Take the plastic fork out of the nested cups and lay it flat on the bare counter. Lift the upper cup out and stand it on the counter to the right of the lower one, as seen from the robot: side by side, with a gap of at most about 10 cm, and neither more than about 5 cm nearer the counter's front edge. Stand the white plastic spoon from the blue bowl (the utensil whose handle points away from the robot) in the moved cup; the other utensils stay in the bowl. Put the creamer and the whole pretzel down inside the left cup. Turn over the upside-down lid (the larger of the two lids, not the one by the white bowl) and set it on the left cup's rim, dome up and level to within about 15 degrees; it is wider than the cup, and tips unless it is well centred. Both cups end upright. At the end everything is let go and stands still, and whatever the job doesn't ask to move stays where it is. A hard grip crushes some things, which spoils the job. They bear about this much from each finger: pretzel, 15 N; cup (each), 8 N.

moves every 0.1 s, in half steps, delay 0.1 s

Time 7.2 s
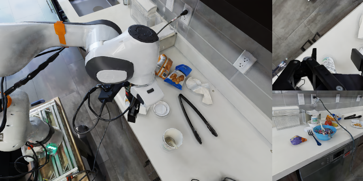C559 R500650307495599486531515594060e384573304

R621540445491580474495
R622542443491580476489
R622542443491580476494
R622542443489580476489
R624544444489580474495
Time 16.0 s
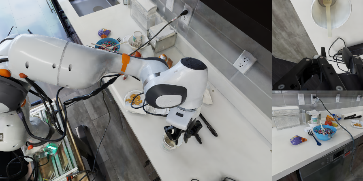C559 R542667287506594465598500519036e418584311

R499520510510494503500
R500512506508496502500
R500510506508496502500
R501510504508496502500
R501510504508496502500
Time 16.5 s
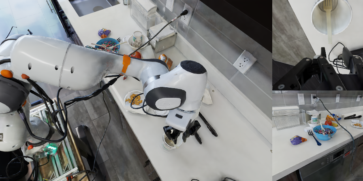C559 R542669288506594467598501520036e419585311

R501508503506498502500
R500506500
R502504501
hold
hold
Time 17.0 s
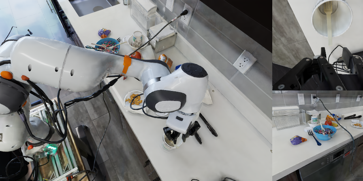C559 R541670288506595470598501521036e419585311

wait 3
R502510494496500499500
R503520490490500497500
R502530486487500496500
R501538482480502496500
R500540479478504495500
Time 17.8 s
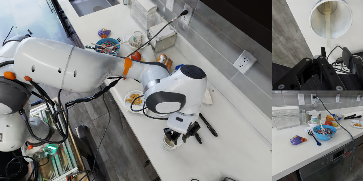C559 R543673287507594467597500522036e420586311

R500540481476504495500
R500538481477504493500
R498536480477504493500
R498530480479504494500
R498524480479504494500
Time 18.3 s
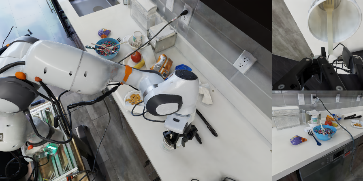C559 R543682285509590457598501522036e422587313

R496514484485504495500
R497504489489504495500
R496496492491504495500
R496492492493502496500
R496492492493502496500
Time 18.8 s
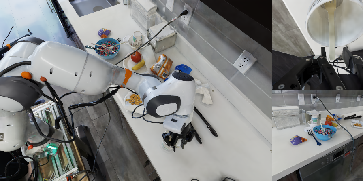C559 R543684283509588454598501521036e423588314

R495492494492502498500
R495494496494502498500
R494496498
R494496498
R494496498
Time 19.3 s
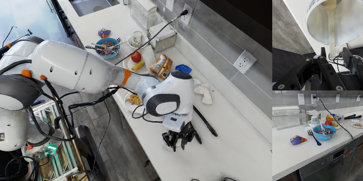C559 R543684283510586451598500520036e423588314

R496496499
R496496501
R497496501
R497498501
hold
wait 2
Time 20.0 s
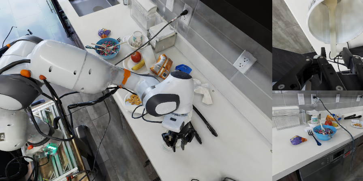C559 R543683282510587451598500520036e422588314

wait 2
R499500502500500500464
R499500502500500500464
R499500502500500500467
R499500502500500500477
R500500500500500500488
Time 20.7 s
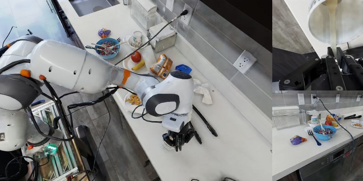C559 R543683283510587451598500520008e422587314

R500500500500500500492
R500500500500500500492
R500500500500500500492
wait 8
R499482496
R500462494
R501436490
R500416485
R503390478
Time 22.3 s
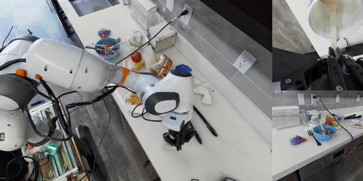C559 R543677282511586451598498519008e420586313

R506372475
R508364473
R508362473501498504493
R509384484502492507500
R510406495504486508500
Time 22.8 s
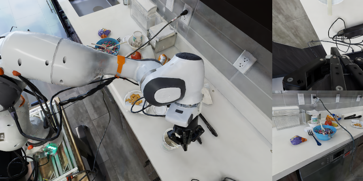C559 R543652277512585449598498520000e415583311

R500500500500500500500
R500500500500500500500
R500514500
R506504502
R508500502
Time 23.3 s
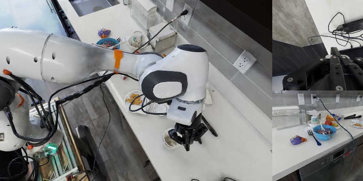C559 R542648277512586450598499521000e414582311

R508500502
R501512504508486496514
R491524508515472492500
R477542512526456491508
R460554513535444490500
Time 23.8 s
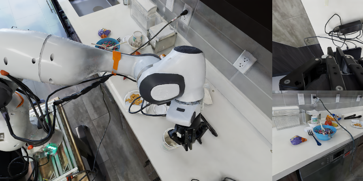C559 R543650278519587454595495530014e410580309

R450558514541438488504
R445558516542434486507
R447558517539432483513
R452558519535432481508
R466558517525434474508
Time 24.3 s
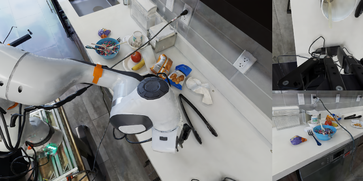C559 R536662281537592489575477561023e398575303

R482554511516438467500
R491540503506454473500
R504538499497458468500
R514528502495464467500
R518526501494470467500
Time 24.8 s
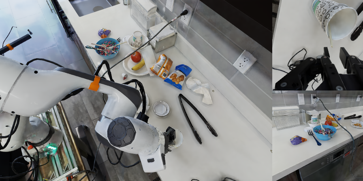C559 R533670284553584511547460579026e395574302

R521526494490474470500
R523526488487478473500
R523520486489486482500
R521512486491492489500
R523506488492496493500
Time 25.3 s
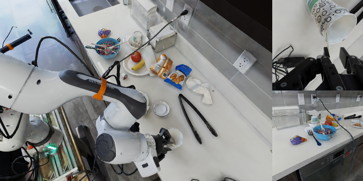C559 R533674284562577517531456585026e396575303

R523500488493500496500
R523500488493500496500
R523500488495502496500
R520502489
R518502491
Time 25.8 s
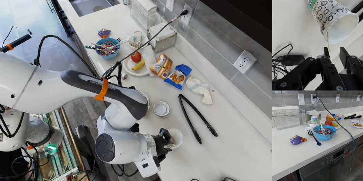C559 R535674284563576516529458586026e397575303

R511502493
R506500495
hold
hold
R497498501
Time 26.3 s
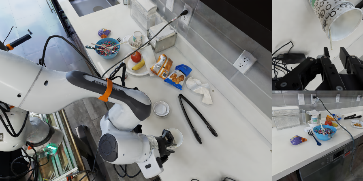C559 R537675283563576514530459586026e399575304

R497498503
R497498503
R497498503
R496498501
R496498501
R496498501
R496498501
R501506504
R506516506
R512524508
R516530509
R519528508
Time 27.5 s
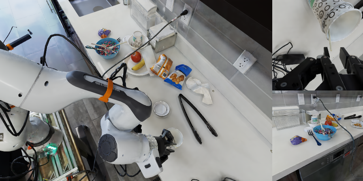C559 R537676284564575515530457585026e400576304

R522526505
R524522503
R524520503
R525520501
R524522503
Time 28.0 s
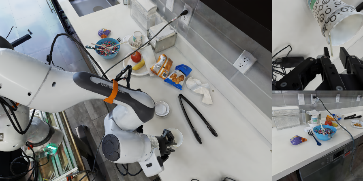C559 R539679285564576515530457585026e403577305

R525520501
R520516502
R517512499
R515510500
R513508500
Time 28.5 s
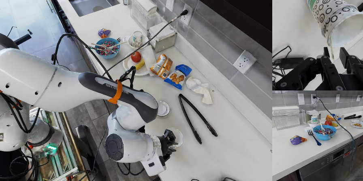C559 R540681285564576515530458585026e406578306

R511508499
R509508499
R507506498
R504504495
R501500496
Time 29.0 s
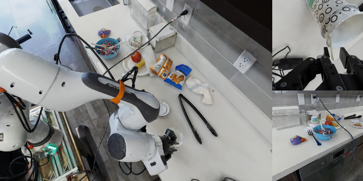C559 R541682285563576515530458586026e407578306

hold
hold
hold
hold
hold
R497498501500500500474
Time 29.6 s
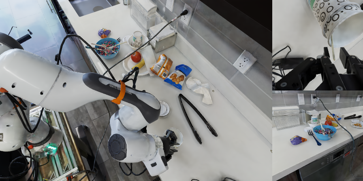C559 R542682285563576515530458586026e407578306

R497498501500500500474
R497498501500500500477
R497498501500500500487
hold
hold
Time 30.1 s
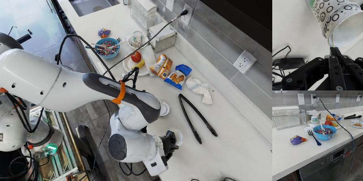C559 R542682285563576515530458586004e407578306

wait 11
R498494499
R499484497
R499474496
R499468496
R498464493
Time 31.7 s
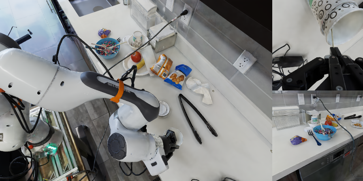C559 R542679285564576515529459587004e406578306

R496464492
R495476494
R495488496
R496498499
R496504501
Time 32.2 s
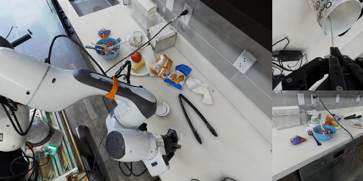C559 R542674284564575514529459586004e403577305

R497504501
R499502504
hold
hold
hold
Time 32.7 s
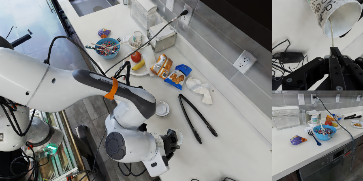C559 R541675284563576515530458586004e403577305

hold
R504498501
R504498499
R504498499
R503476497
R504454493
R503428490
R503410490
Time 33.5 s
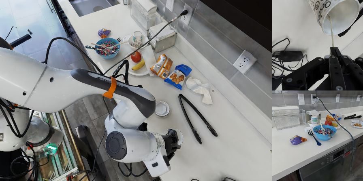C559 R542670283563576514530459586004e400576304

R500402492
R499402491
R499404491
R499406489
R500416494499498504496
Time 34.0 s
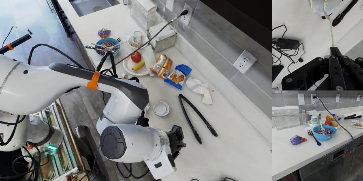C559 R542651282564576515530459586003e393574301

R501426498496496507496
R499460525483488520496
R499492552471480533496
R499520577462472543496
R503536591456470547496
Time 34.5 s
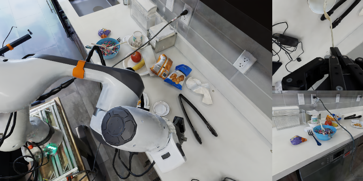C559 R538643287550586511525473593003e391574301

R512548591453468550496
R519552594451468552496
R523554595450466554496
R525554596450466554496
R528560592450466554496
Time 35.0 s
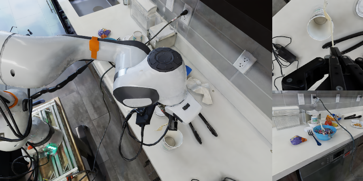C559 R534651305518598491506508599003e402577308

R531568589450466554496
R535590578451464552496
R536610566452462552496
R539634543457462552496
R542650528462464549496
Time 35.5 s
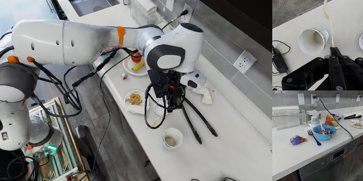C559 R533665318491591461479537591003e422590321

R541658517464466548496
R540662512465468546496
R536658513468470542496
R535654517471470541496
R528634517480476531496
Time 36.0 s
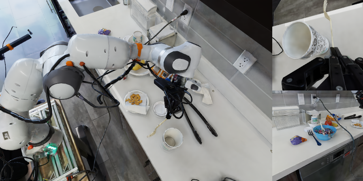C559 R537691319477575437454548574003e439611332

R524616516489482524496
R519594512497488516496
R516576509501492511496
R512564508504496508496
R508560507506496508496
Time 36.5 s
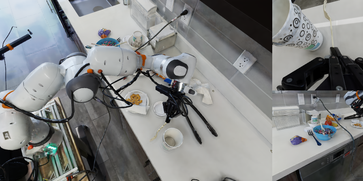C559 R539707320476567430446550567003e445626337

R507550504506496506496
R505542506506496506497
R506536506506498506496
R506532506507496504496
R506532506506498506497
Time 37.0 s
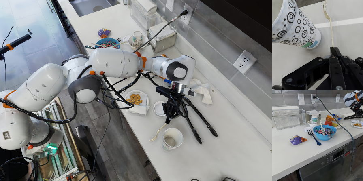C559 R539709320476567430446550567003e446629337

R505532506506498506497
R503530505506498506497
R500524506507498504497
R498512508506500502497
R500502508
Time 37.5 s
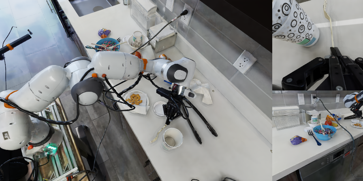C559 R540713320475567431443548567003e447631337

R500498506
R499498504
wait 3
R498504499
R498512499
R498516499
R499520497
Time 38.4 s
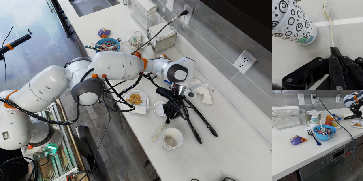C559 R540713321475569432444547568003e447632337

R501518498
R501516498
R503512499500500500515
R503510499501500498515
R503508499501500498514
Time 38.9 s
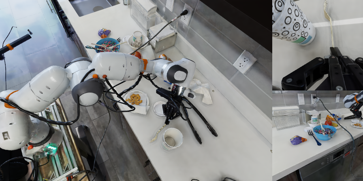C559 R539714321474568432443546568014e448632337

R503508499
R503506499
R500506500
hold
hold
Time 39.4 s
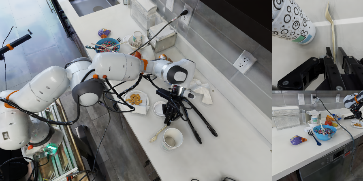C559 R540715321475569432443546568018e448632336

hold
hold
hold
hold
hold
hold
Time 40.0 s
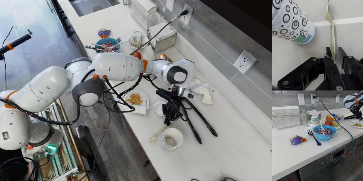C559 R540716321475569432444547568018e447631336

hold
R483478507507502492500
R468460515515506484500
R443438516527510473500
R436436512526510477500
R410424508535514469500
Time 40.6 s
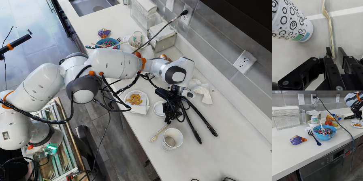C559 R540711323482577439452547574018e442619334

R395444487541518460500
R385462471550520453500
R358488444554522454500
R325530417554522462500
R294578401553522470500
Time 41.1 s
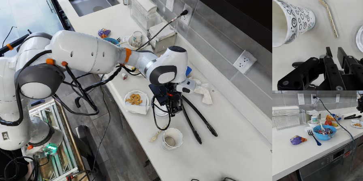C559 R543690324515593468478535591018e423591322

R279612401554522473500
R293630397551518478500
R319628396546516481500
R388602394534510483500
R477550390523504480500
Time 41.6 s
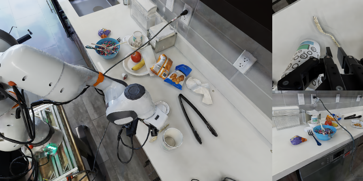C559 R519706306533594496497505600018e406578309

R525524413512500483500
R542526438504494487500
R537538469500492494500
R533546487497492497500
R529544501496492499500
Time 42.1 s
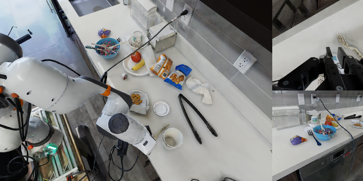C559 R519711294540592501501498600018e409579306

R525538506496492499500
R517524512497492497500
R514512515497492497500
R509504518497492497500
R503500518496492499500
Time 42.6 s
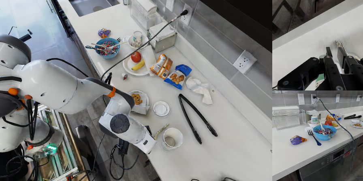C559 R519716296540592501501499600018e413581306

R498496520496492499500
R492492525496492499500
R491470522498494499500
R491450516
R490438512
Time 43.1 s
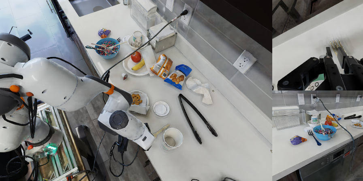C559 R518715300540592501499499600018e411580307

R486436510
R484452510
R487470509
R490484505499494504500
R494492505499494504500
